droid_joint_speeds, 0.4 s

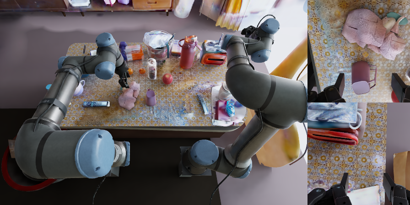R joints -108 -107 -94 -52 96 -20, 600 -585 210, 32 0 -95, 4 -100 1, 54. L joints -89 -78 -116 -76 80 -90, 397 106 219, 0 -18 -98, 100 0 0, 70. Camera -183 -45 1019, 49 0 -87, 0 -100 0

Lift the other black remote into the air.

[0.00, 0.00, 0.00, 0.00, 0.00, 0.00, 0.38, -0.39, -0.17, 0.44, -0.19, -0.02, -0.40, 0.21]
